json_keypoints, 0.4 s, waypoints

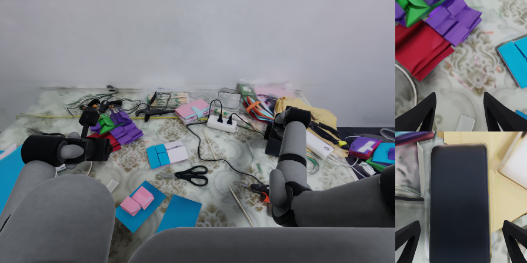R 599 -282 52, 46 -20 -86, -38 -92 1, 88. L 473 370 142, 65 -5 -76, -8 -100 0, 50. Base. Camera 63 60 644, 70 0 -72, 0 -100 1
{"right": {"points": [543.9, -258.2, 155.5, 619.9, -232.2, 51.3, 578.8, -332.1, 52.4]}, "left": {"points": [395.7, 376.1, 233.7, 470.3, 334.9, 142.2, 476.2, 405.0, 142.4]}, "base": [0.0, 0.0, 0.000]}

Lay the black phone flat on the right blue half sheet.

{"right": {"points": [547.8, -257.7, 149.8, 623.9, -230.2, 45.6, 582.4, -332.0, 46.3]}, "left": {"points": [395.7, 376.1, 233.6, 470.2, 334.1, 142.1, 476.3, 405.8, 142.4]}}
